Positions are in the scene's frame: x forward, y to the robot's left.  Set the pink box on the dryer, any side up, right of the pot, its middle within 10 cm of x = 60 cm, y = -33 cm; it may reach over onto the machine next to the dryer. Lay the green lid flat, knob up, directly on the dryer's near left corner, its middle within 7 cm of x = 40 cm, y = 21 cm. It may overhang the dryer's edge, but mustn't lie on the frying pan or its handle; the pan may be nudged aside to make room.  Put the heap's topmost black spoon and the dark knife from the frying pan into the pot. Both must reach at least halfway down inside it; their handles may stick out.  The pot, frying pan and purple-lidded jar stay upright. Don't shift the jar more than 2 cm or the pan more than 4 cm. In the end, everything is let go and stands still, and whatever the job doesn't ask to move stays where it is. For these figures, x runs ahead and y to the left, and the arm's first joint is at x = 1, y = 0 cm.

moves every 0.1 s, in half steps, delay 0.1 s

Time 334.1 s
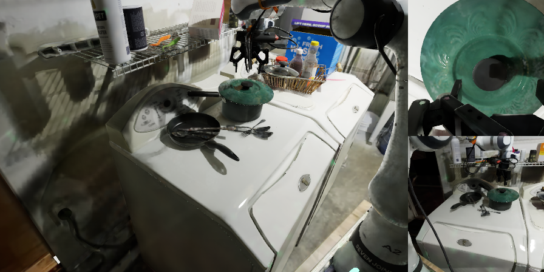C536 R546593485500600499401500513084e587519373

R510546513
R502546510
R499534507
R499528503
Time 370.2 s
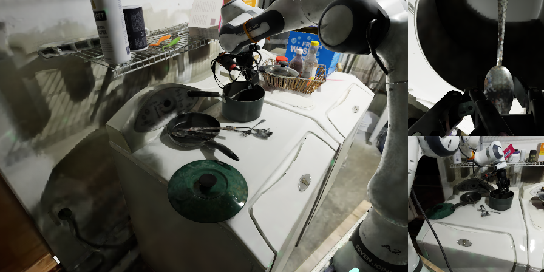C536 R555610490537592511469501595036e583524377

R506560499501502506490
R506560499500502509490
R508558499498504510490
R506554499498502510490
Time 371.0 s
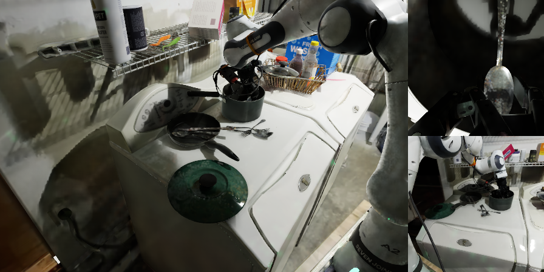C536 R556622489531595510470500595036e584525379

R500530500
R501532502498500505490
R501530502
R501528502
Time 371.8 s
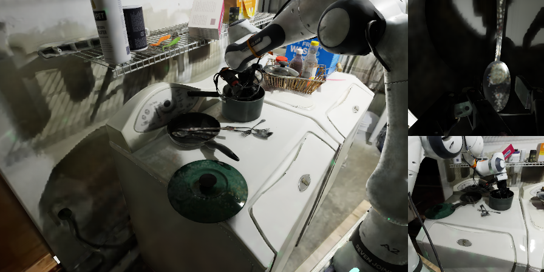C536 R556626489529595509471500596045e585525380

R500516500
R500516500
R500514500
R500510500
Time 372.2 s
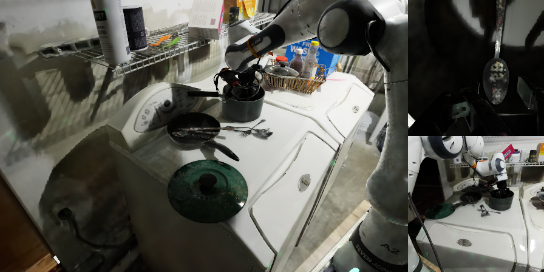C536 R556627489529595509471500596047e585525380

R501504502
hold
R499498503
R499498503
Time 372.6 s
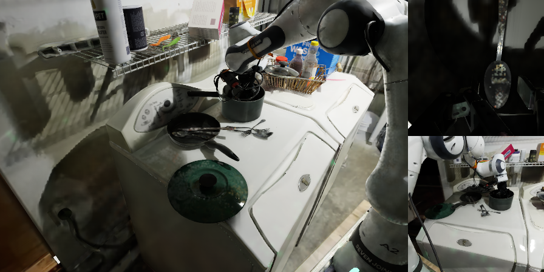C536 R556628489528596508471501596047e585526380

hold
hold
R502498504
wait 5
R493452499
R486404498
R479362492
R473336484
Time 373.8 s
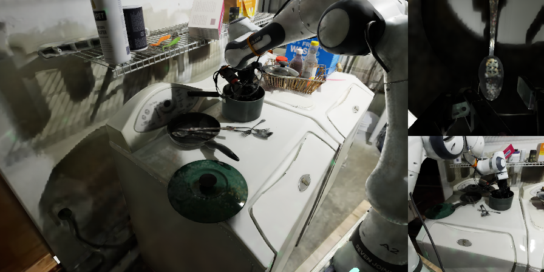C536 R555622491528596509471499596047e585525380

R459342452498506505500
R446360428496514511500
R443412405494520516500
R444456394494526516500
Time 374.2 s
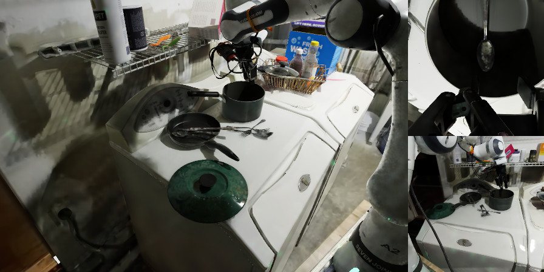C536 R549599487526596510473497596047e585521374

R449490389494528516500
R467506405492524512500
R470512402495524513500
R467512401497528517500
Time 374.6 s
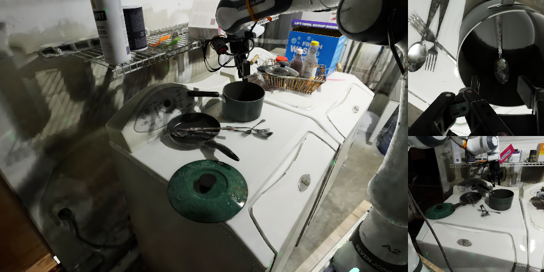C536 R541596476521598505484498599047e586516368

R461512393497530519500
R469506405498524516500
R468506403498524516495
R466510399499528518495
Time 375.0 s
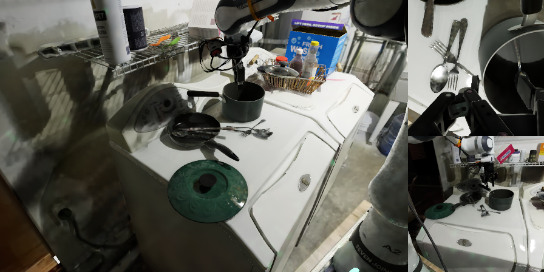C536 R535598466514599502495499600047e587512362

R461514393499530518500
R472512407500526515500
R473524409499522513500
R474536411499522513500
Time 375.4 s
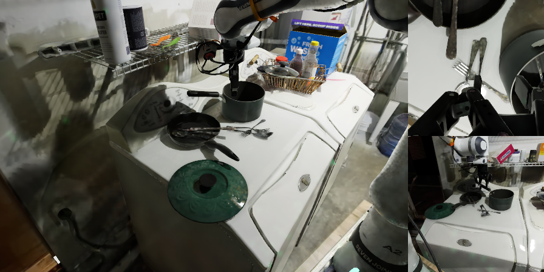C536 R529600455508600501507499600042e589509356

R472546412498522514500
R479540424499520512500
R486542438500514509500
R492540453501512506500
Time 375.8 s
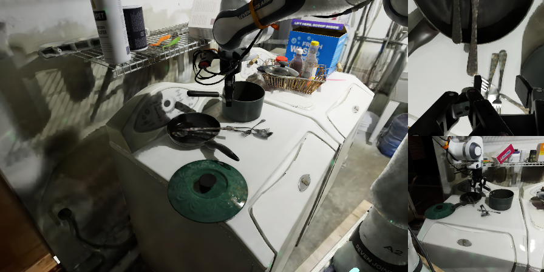C536 R524606446503600500514500599042e590507352

R496540462501508506500
R498538466498508505500
R498532470498508505500
R497524473498506505500
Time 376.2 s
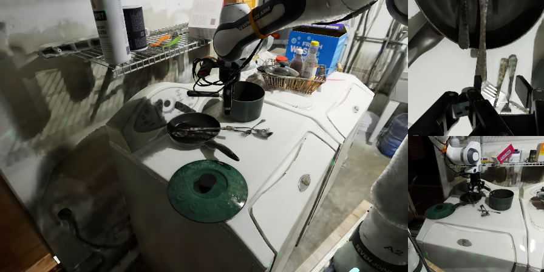C536 R524612442502600500516499599042e590507351

R494522476500506504500
R492520477500506504500
R492520477500506504500
R493522479499506503500
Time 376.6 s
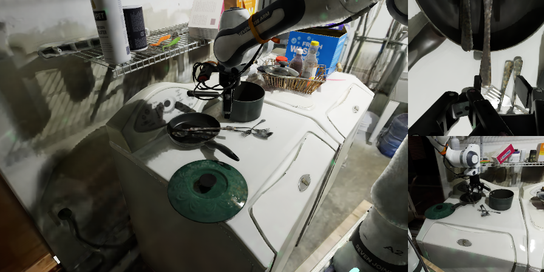C536 R523615441502600501516499599042e589507351

R496518480497506503500
R495512485497506503500
R496508486499506503500
R497506488500506504500
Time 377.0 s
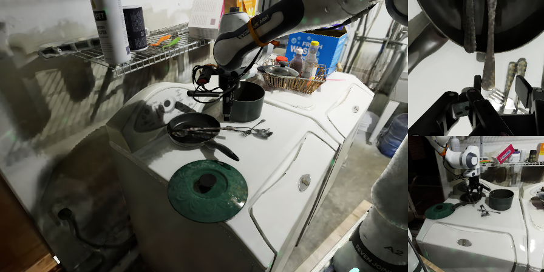C536 R523617440502600500516499599042e589507351

R497504488500506504500
R496504486499506503500
R499502487499506503500
R500500489
